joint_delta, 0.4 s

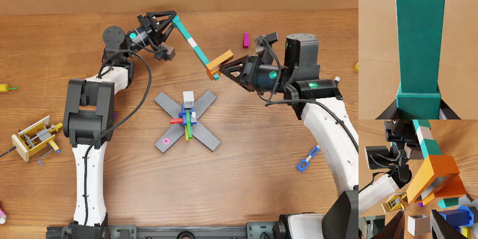R joints 4 88 67 -23 -49 38, 384 -91 246, 41 79 -45, 8 -52 -85, 26. L joints -7 144 94 64 52 80, 587 40 193, 49 -86 16, 9 -13 -99, 30. Camera 21 36 913, 34 -1 -94, -2 -100 0

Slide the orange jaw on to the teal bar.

R540466464493617518499 L502500500500499501470
